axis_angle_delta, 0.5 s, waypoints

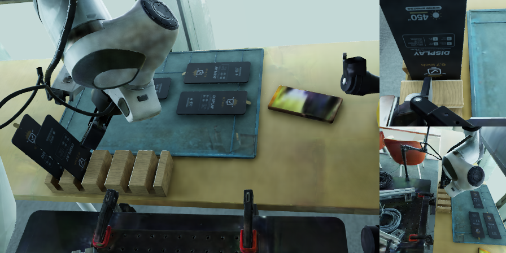R 475 216 100, -6 63 -78, 100 3 -5, 88. Camera -4 -198 714, 61 25 -75, 17 -97 -19

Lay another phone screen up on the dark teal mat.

position: -4.5 2.9 0.4; rotation: 0.99 -0.12 -0.05 17.4
